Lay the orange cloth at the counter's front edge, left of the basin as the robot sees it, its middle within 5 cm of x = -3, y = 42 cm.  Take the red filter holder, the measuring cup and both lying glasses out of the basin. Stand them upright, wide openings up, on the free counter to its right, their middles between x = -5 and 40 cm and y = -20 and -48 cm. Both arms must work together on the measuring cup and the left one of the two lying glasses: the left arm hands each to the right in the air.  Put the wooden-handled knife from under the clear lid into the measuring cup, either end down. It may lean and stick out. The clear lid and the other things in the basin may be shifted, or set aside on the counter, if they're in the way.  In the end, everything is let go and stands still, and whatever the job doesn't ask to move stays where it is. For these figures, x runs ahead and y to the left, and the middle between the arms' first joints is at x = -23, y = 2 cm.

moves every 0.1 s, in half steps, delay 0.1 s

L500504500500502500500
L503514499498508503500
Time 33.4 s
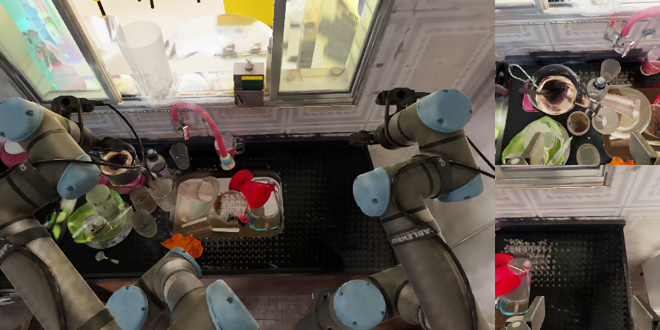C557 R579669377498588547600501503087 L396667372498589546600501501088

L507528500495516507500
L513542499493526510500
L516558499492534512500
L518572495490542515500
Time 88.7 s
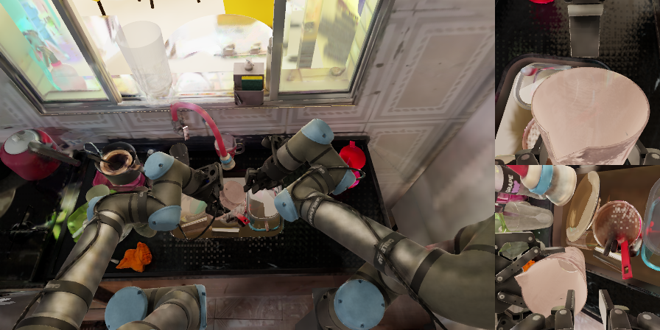C557 R493716365441580491580559512028 L477730362552585508514501401077

R491514496
R491516496
R492516497501502498500
R491514499
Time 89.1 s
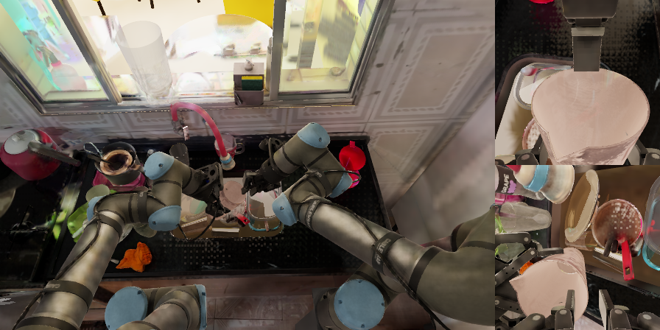C557 R492718364442581492580559511028 L477730362552585508514501401077

R489514498
R494510498
R495510497
R496510499
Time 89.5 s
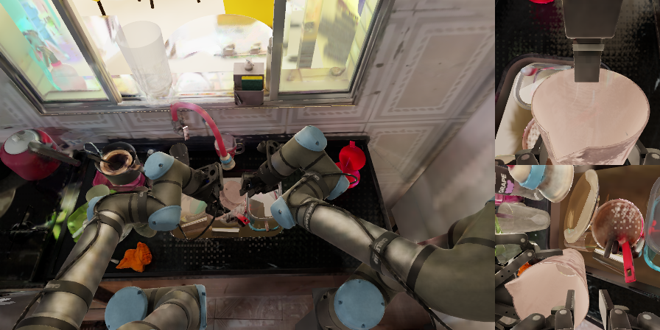C557 R491720364442581493580559511028 L477730362552585508514501401077

R494510498
R496510499
R496508499
R496508499
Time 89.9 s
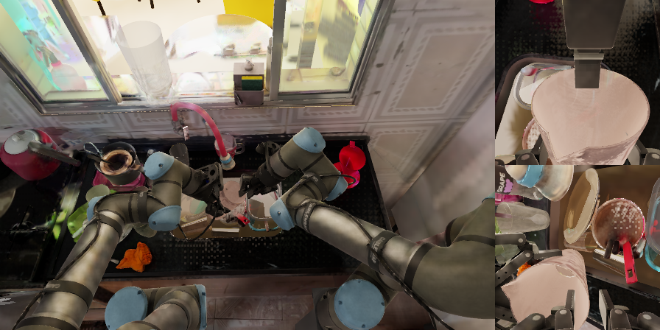C557 R490722364442581492580559511028 L477730362552585508514501401077

R496506499
R496506499
R497508501
R498508499
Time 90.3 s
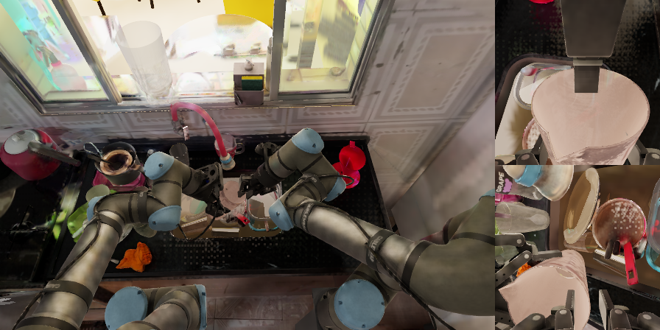C557 R489722364442581493580559511028 L477730362552585508514501401077

R498508499
R497506498
R496506499
R496506499
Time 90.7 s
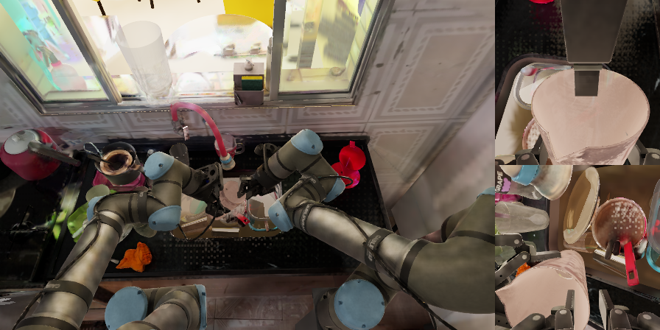C557 R488723363442581493580559511028 L477730362552585508514501401077

R497506501
R498506499
R498506499
R498506499501500498472
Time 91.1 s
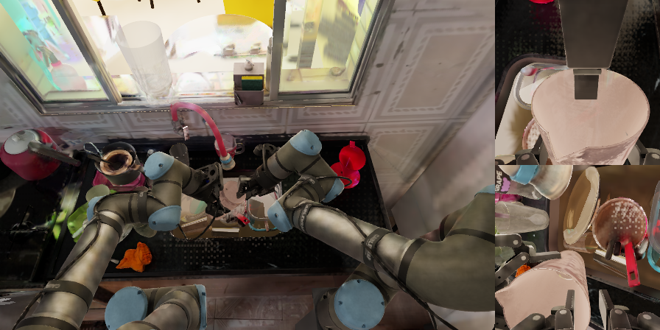C557 R488724363442581492580559511028 L477730362552585508514501401077

R497506501501500498472
R498504499500500500473
R498502499498500499488
hold
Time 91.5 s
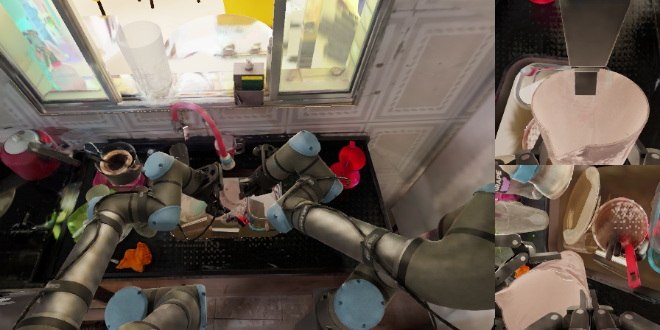C557 R487724363442581493580558511003 L477730362552585508514501401077

hold
hold
hold
L500498500502500501514
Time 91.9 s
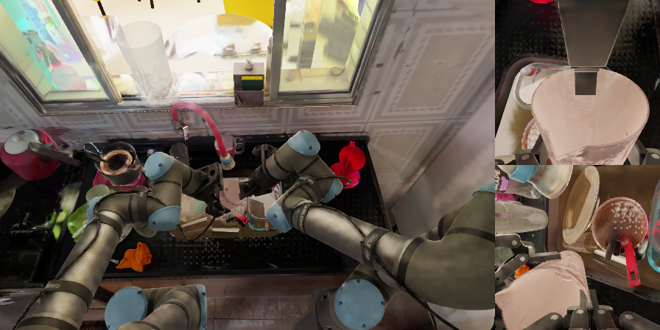C557 R487725363442581492581558511003 L477730362552585508514501401077

L500498500502500501511
L496490499500500500511
L491484499500502500509
L487476498
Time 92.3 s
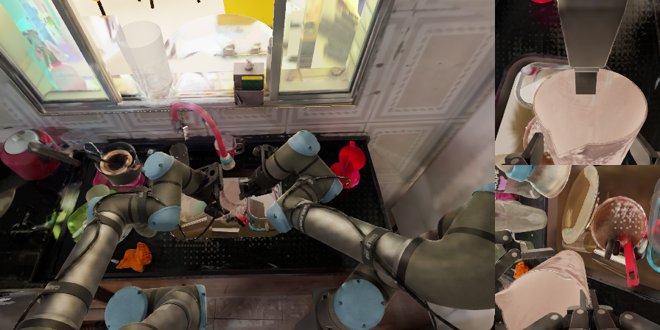C557 R488725363443582492581558510003 L477728362552585508514501401088

L487476498
L487476498
L487476498
L487474498
